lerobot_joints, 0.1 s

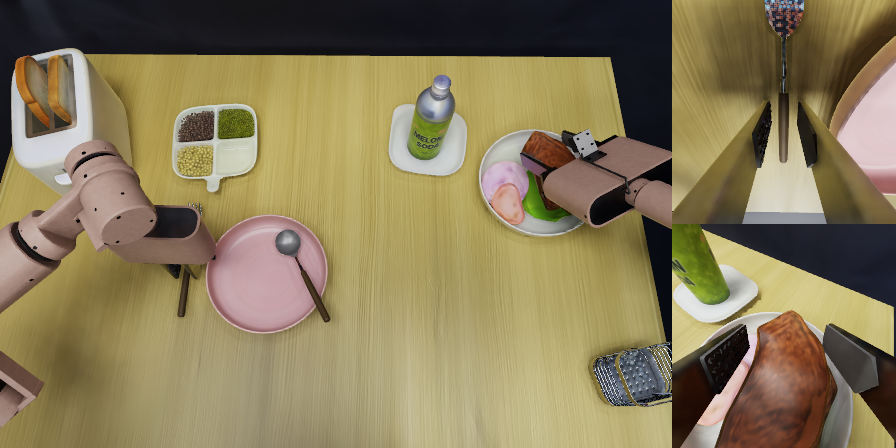R joints -55 55 63 -86 49 55 -12, 667 -312 86, 69 32 -64, 48 -87 9, 71. L joints -133 -80 145 -83 -44 105 -53, 467 290 18, -10 1 -100, 0 -100 -1, 25. Camera 261 -3 802, 35 5 -94, 4 -100 -4
{"right_j1.pos": -55.4, "right_j2.pos": 55.4, "right_j3.pos": 63.5, "right_j4.pos": -86.1, "right_j5.pos": 48.6, "right_j6.pos": 54.9, "right_j7.pos": -12.2, "right_grip.pos": 87, "left_j1.pos": -133.1, "left_j2.pos": -79.8, "left_j3.pos": 144.6, "left_j4.pos": -82.9, "left_j5.pos": -44.3, "left_j6.pos": 104.9, "left_j7.pos": -53.0, "left_grip.pos": 30}

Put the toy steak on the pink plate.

{"right_j1.pos": -56.0, "right_j2.pos": 55.4, "right_j3.pos": 63.6, "right_j4.pos": -86.4, "right_j5.pos": 48.1, "right_j6.pos": 54.3, "right_j7.pos": -11.7, "right_grip.pos": 77, "left_j1.pos": -133.7, "left_j2.pos": -79.7, "left_j3.pos": 144.3, "left_j4.pos": -83.6, "left_j5.pos": -44.9, "left_j6.pos": 106.0, "left_j7.pos": -53.5, "left_grip.pos": 31}
